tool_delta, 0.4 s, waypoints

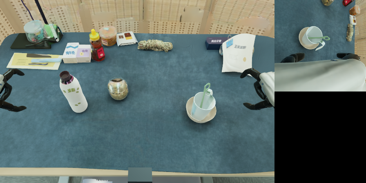R 324 493 344, -51 75 42, -8 -53 85, 74, tips -16 80 134, -24 143 143, -35 75 101, -46 77 80, -64 76 77. L -375 511 358, 54 72 44, -12 -46 88, 96, tips 5 68 143, 14 154 145, 28 73 100, 37 82 77, 52 86 66. Camera 715, -1 82 57, 100 1 0

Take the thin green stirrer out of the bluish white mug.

R500517552534524542464t502510490i499486499
